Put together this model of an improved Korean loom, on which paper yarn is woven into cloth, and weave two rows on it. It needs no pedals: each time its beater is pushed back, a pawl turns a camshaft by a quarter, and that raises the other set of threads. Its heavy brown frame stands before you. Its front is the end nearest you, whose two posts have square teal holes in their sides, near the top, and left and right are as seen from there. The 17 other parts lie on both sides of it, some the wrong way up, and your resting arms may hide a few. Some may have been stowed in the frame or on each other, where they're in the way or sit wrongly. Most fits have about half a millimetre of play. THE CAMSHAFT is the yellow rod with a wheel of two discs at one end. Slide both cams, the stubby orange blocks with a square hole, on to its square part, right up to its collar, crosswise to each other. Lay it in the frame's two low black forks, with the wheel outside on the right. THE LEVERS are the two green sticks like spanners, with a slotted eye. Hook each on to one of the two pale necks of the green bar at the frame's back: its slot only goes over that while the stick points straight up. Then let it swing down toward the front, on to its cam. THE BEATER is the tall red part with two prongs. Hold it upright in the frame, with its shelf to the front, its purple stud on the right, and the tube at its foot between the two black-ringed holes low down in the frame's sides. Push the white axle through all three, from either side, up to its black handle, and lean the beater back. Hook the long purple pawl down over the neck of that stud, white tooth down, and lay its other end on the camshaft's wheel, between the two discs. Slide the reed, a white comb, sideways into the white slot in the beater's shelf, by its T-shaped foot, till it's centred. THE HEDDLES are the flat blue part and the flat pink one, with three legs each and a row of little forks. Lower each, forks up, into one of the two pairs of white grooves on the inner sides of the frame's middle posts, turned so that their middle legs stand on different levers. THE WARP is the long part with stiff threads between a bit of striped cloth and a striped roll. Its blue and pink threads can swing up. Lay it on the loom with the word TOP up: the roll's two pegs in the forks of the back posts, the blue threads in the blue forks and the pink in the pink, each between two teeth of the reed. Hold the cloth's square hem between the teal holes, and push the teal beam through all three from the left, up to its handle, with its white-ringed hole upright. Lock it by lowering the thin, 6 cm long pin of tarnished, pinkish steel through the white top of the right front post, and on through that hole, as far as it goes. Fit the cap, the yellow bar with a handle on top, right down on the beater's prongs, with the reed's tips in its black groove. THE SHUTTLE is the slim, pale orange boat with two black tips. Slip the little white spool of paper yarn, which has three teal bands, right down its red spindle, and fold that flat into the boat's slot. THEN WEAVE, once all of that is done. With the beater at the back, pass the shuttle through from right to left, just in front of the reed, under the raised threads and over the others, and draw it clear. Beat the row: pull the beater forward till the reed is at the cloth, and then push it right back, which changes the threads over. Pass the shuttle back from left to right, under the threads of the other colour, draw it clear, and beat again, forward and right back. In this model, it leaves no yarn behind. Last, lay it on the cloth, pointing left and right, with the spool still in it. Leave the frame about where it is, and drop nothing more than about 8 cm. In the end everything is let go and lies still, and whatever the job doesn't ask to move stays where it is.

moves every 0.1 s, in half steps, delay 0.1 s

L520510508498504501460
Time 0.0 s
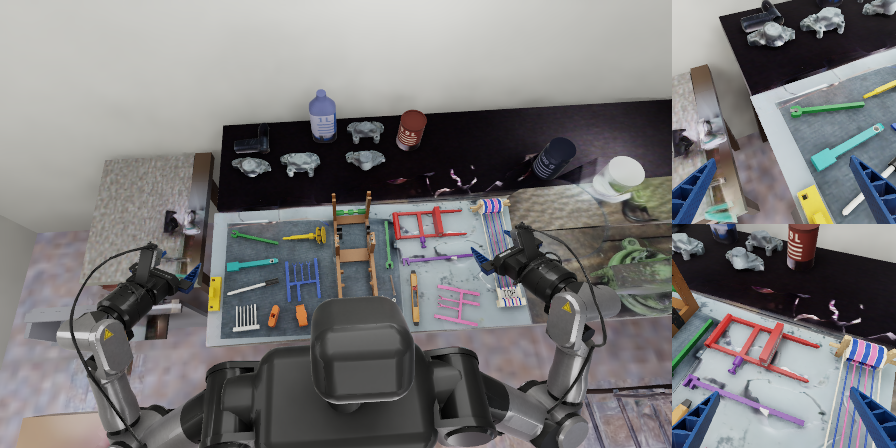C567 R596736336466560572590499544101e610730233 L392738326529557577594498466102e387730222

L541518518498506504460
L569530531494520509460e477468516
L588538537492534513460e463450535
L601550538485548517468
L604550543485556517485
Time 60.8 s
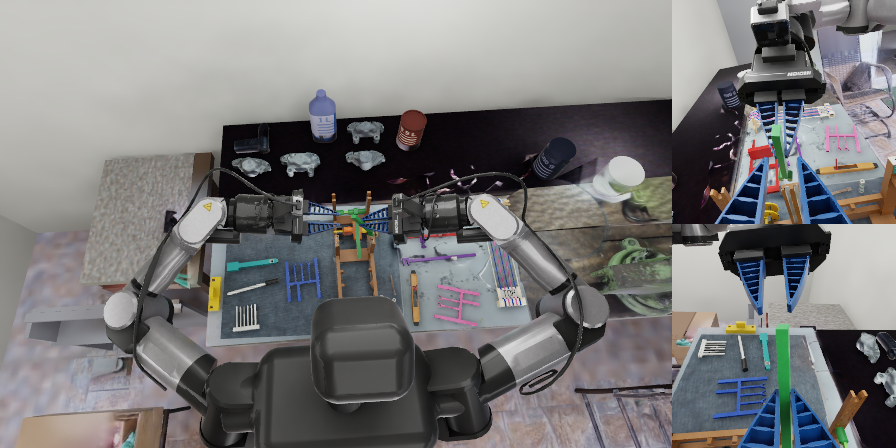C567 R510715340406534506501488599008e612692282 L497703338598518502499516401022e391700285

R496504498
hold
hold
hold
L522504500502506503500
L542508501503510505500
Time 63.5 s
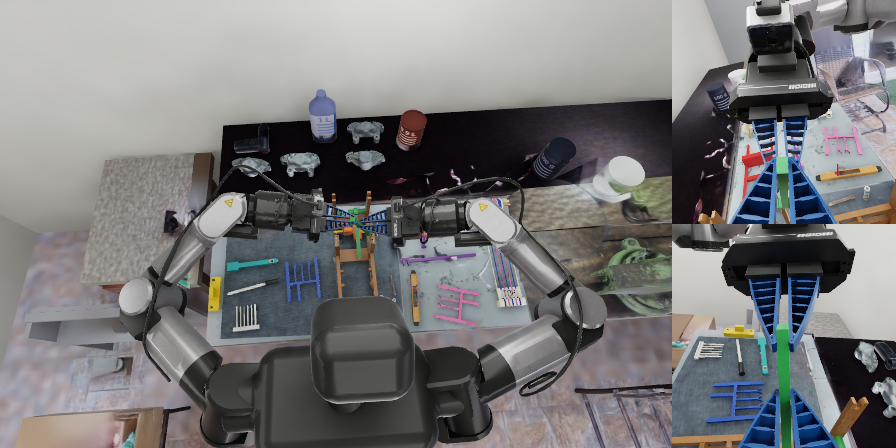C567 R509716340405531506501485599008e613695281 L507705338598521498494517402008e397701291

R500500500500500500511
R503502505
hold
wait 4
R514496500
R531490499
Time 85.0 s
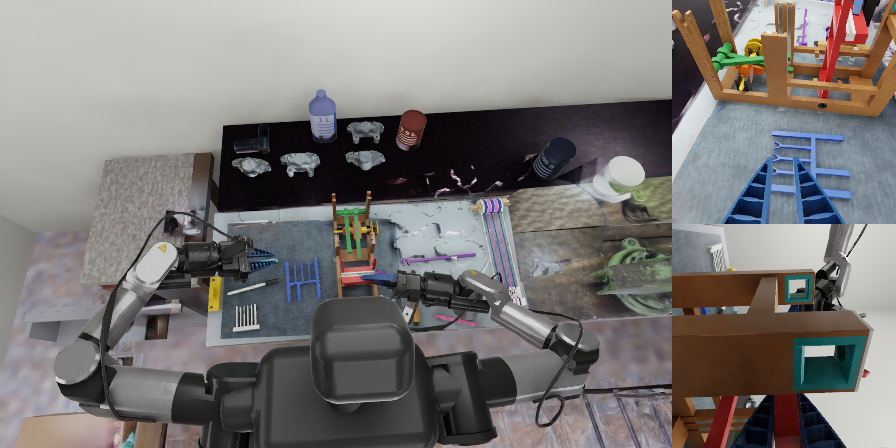C567 R511746313401500514500400500015e618713260 L452747328583552519522499403018e377691256

L498534489491500547508
L498536489486500562500
L501530490488504571500
L502532492485504575500
L503530493485504575500
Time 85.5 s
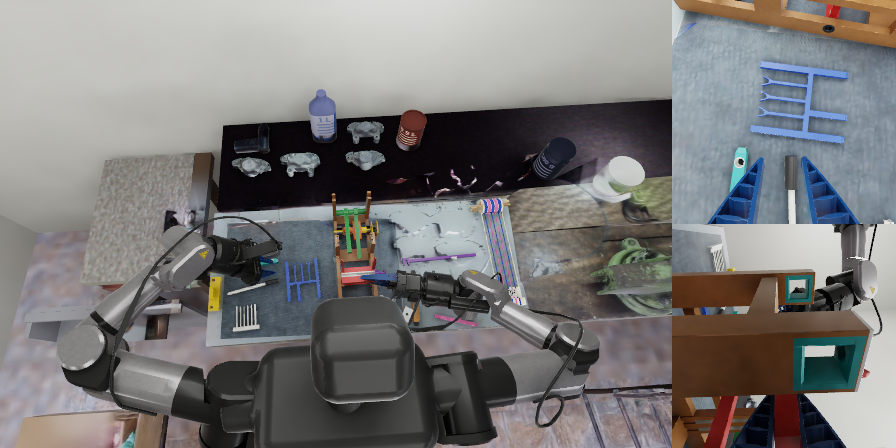C567 R511746313401500514500400500015e618713260 L449758324545589509526497404029e381688267

L504530492485506575500
L504530492487506567500
L503528493489504558500
L496526493491502544500
L495524496495502532500
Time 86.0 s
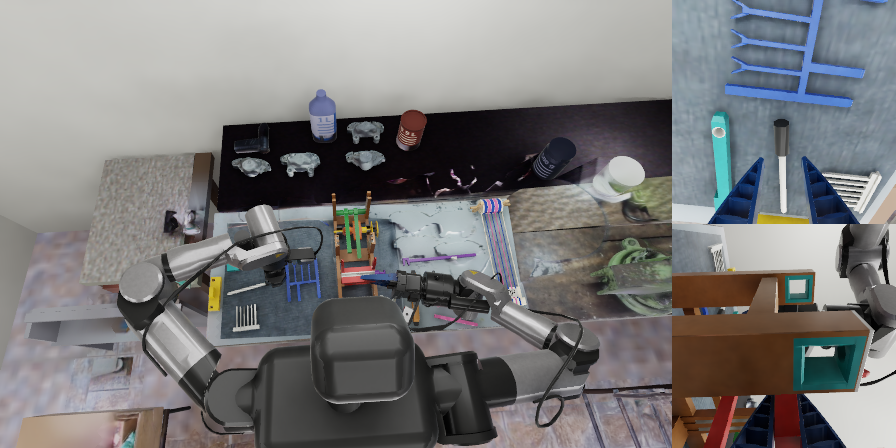C567 R511746313401500514500400500015e618713260 L448767321488599496526499403029e401688295

L496516498497500517500
hold
hold
hold
hold
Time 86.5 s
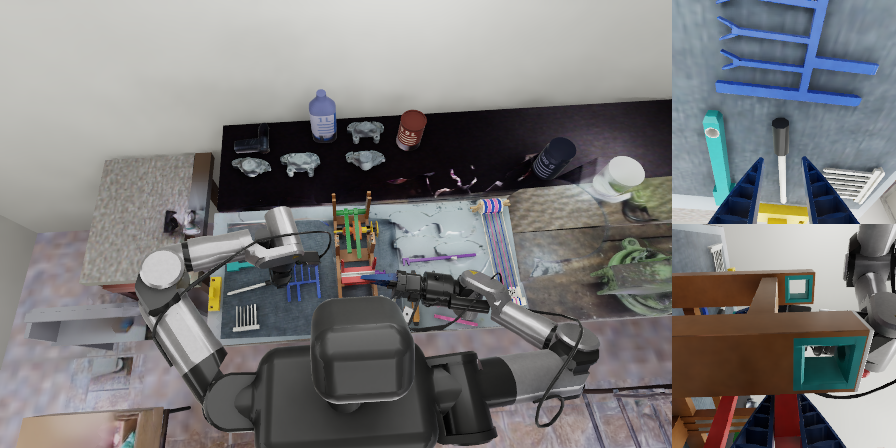C567 R511746313401500514500400500015e618713260 L448770321478597494526500403029e409685300

L497516499
L493532500
L491544497
L491546497e504496502
L491540497e508486502
L489530502
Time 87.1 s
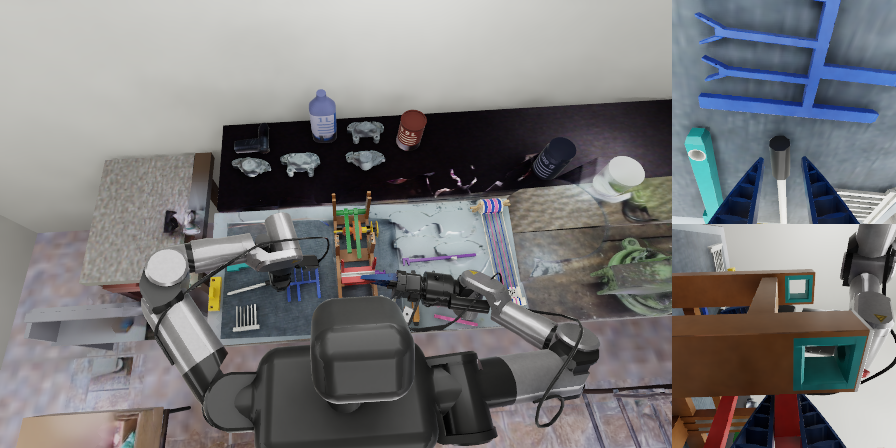C567 R511746313401500514500400500015e618713260 L446778320478597494526500403029e409686300

L496520501
L499514498
L499508498e508482502
L500504500e508480502
L499498503
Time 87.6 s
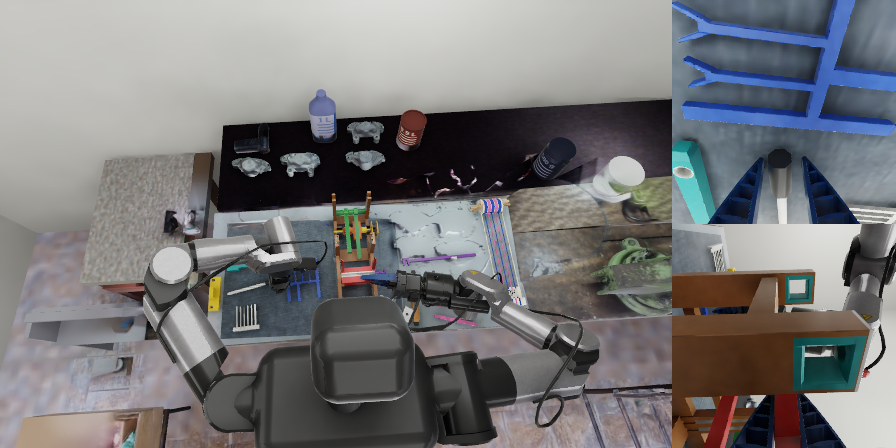C567 R511746313401500514500400500015e618713260 L445782320478597493526499403029e410685301

hold
hold
L503500501502500499471
L501500502502500499471
L500500500500500500484
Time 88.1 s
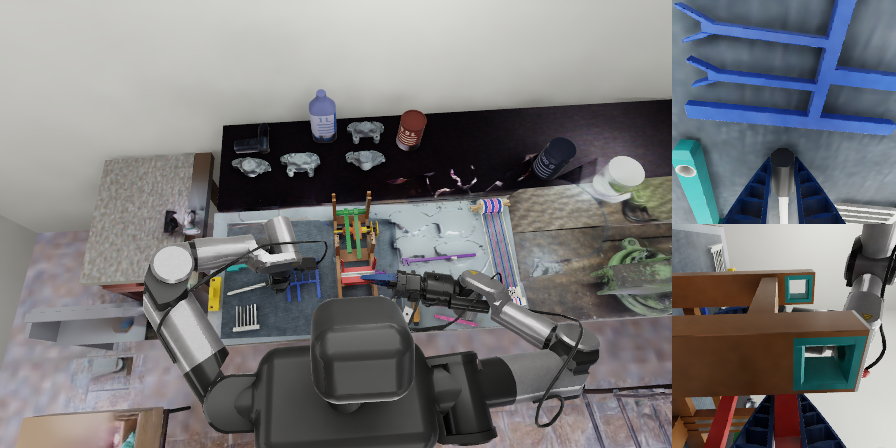C567 R511746313401500514500400500015e618713260 L445782320478597494526500403016e411684301

L498500501500500500485
L498500501500500500485
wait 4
L500474500500502500490
L502450499500504500490
L508438502496532493490
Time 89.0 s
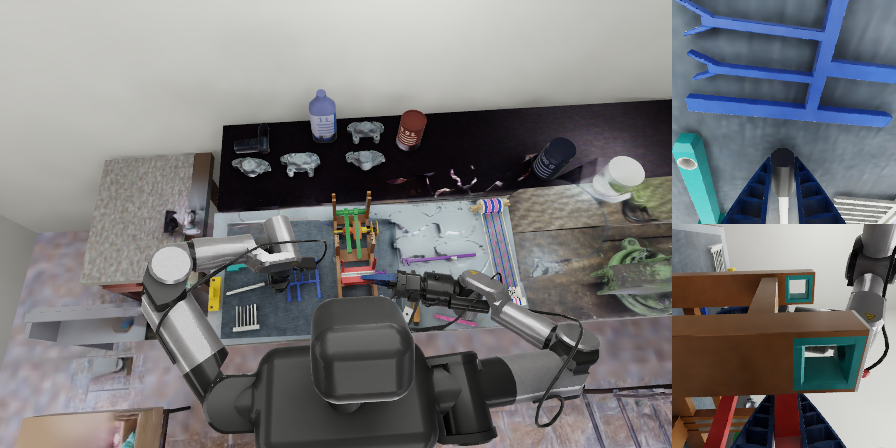C567 R511746313401500514500400500015e618713260 L445779320478597494525499403016e410682300

L510442501491558487490e487454477
L511456498490570485490e484460477
L511470498490576485490
L513480494490580485490
L514484496494580484490
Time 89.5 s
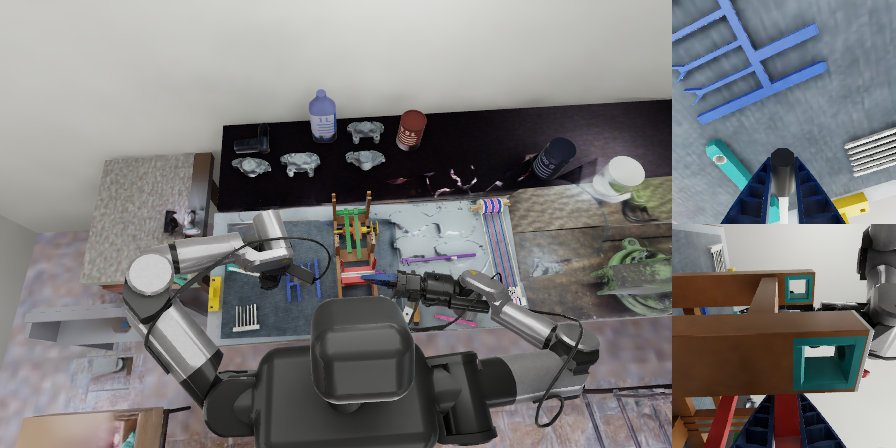C567 R511746313401500514500400500015e618713260 L447768320486599496466491406016e406674295

L513490494494580484490
L513492494494580484490
L513496494497578485490
L513498494500578486490
L513500494503580486490
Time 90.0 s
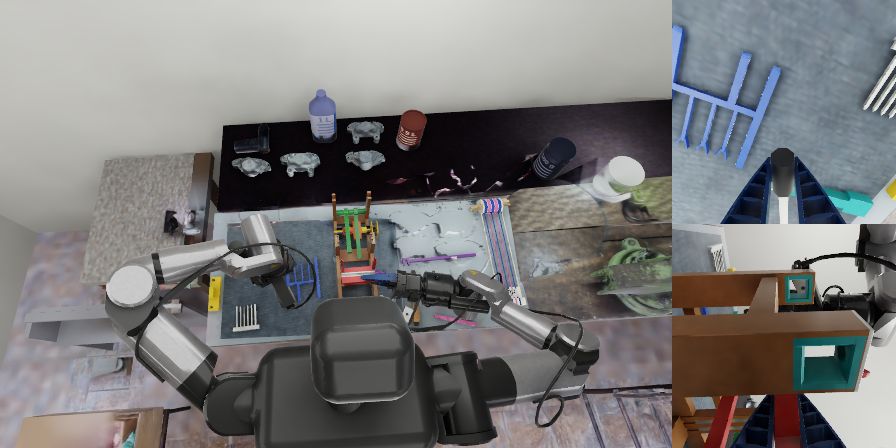C567 R511746313401500514500400500015e618713260 L450766319497600498410497456016e400675290

L513500494503580486490
L512502492504580488490
L513504494505578487490
L513508494508578487490
L511510495511578488490
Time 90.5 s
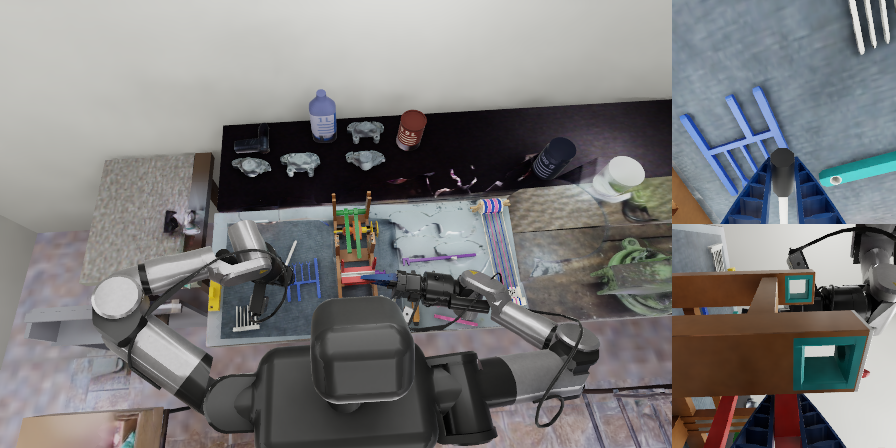C567 R511746313401500514500400500015e618713260 L454767318509600500405508531016e394677285

L510512493511580488490
L511514495514578488490e478530481
L513520494514576488490e477534484
L513526491515578487490
L510532493515568490490
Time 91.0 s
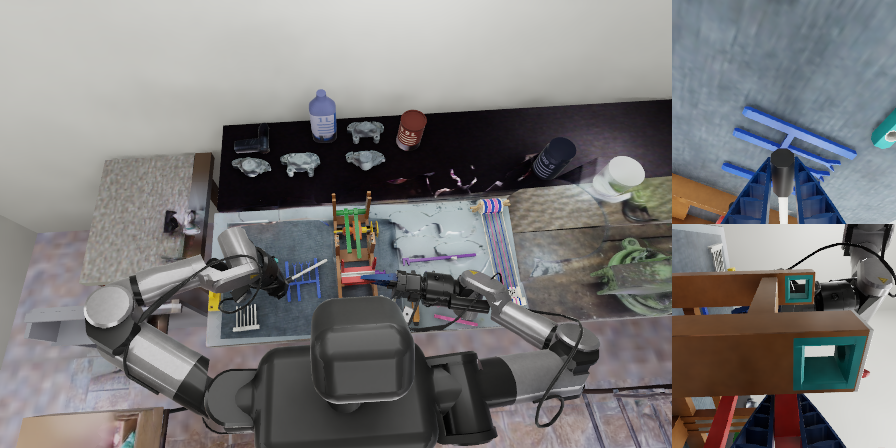C567 R511746313401500514500400500015e618713260 L457770316520598501454508588016e389682281

L507536496514558493490
L505540497511540495490
L504544495507524496490
L503528493501512497490
L501512494e498516501
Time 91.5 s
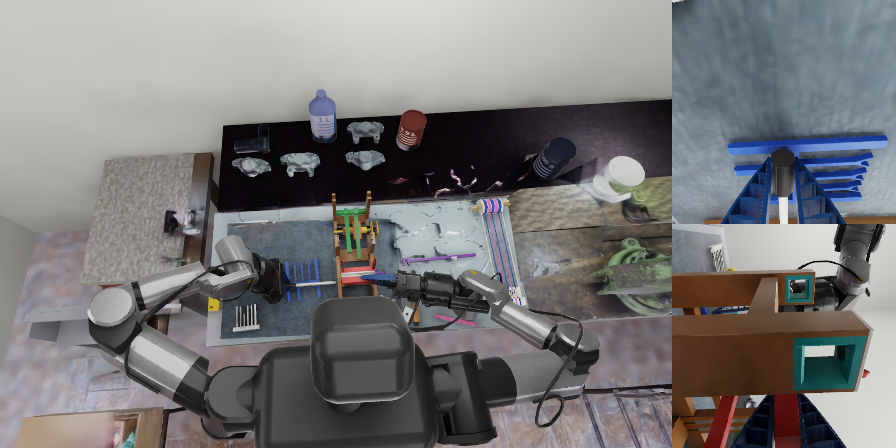C567 R511746313401500514500400500015e618713260 L458779316526596503492499600016e387687279

Le497512499
hold
hold
hold
hold
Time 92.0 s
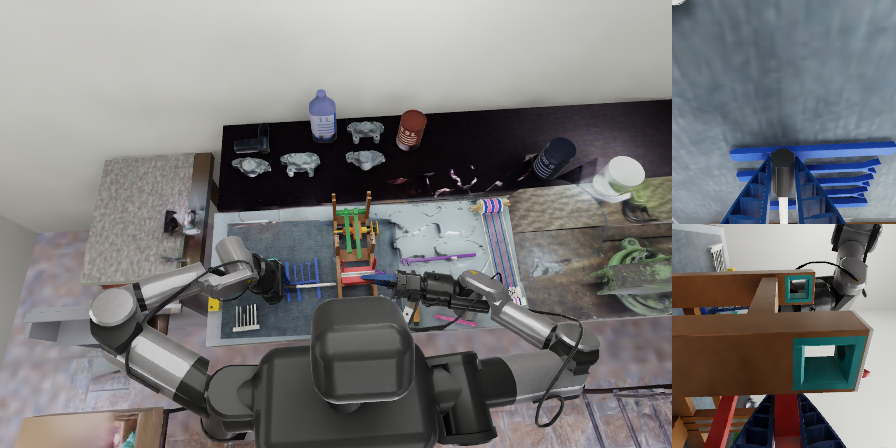C567 R511746313401500514500400500015e618713260 L458780316527596502493500600016e387689279

hold
R498500501
R498502501501502502490
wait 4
L501500504
L500500507
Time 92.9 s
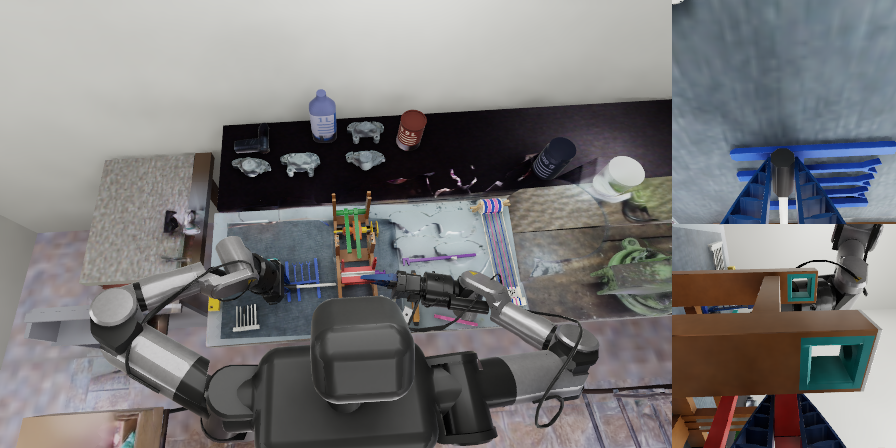C567 R511746314401500515500400500015e618714260 L458780316527596502493500600016e387689280

L502500506
L506500501
L510500501
L510498501
L511498502
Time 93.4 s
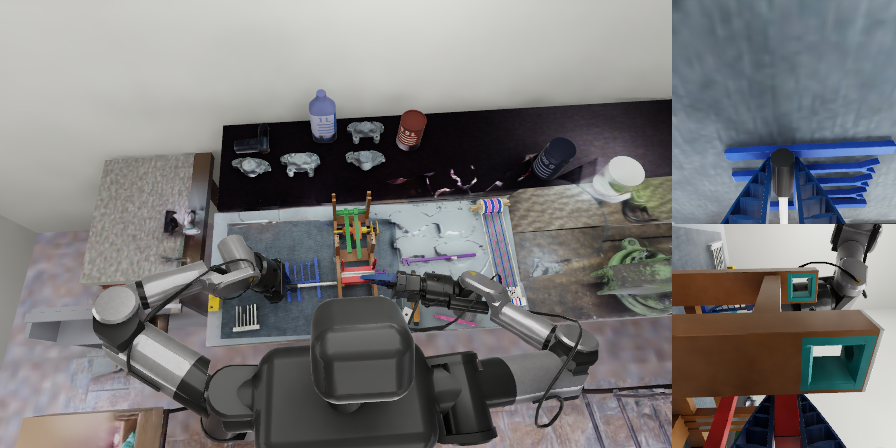C567 R511746314401500515500400500015e618714260 L459781316527596502493500600016e388690281

L511498502
L511498502
L511498502
L511498502
L511498502
